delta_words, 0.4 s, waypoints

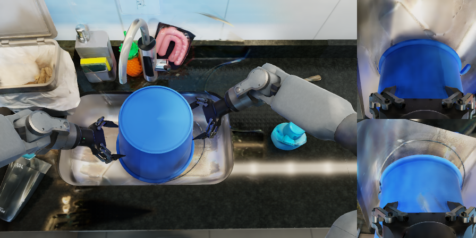R 43 855 352, -70 70 -15, 25 5 -97, 98. L -171 844 293, 59 78 20, -27 -4 96, 98. Camera 1019, 1 92 40, 100 -1 0

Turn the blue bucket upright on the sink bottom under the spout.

R left 10 up 8 near 6 ccw 1 tipleft 2 close 2 L right 14 up 10 away 2 tipaway 1 cw 1 tipright 2 close 3
